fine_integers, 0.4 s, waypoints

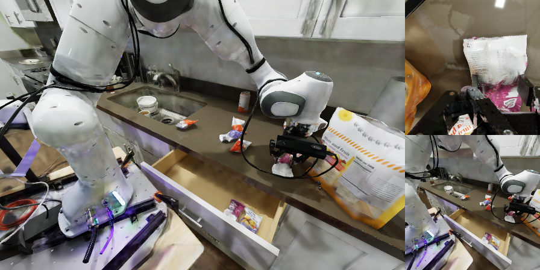R 542 -364 24, 7 3 -100, -39 92 0, 50. Camera -8 -485 481, 56 60 -57, 73 -68 0
54213,-36391,2432,-6098,30047,236,5028

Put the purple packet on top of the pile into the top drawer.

51318,-33711,8848,-5951,30107,302,1063
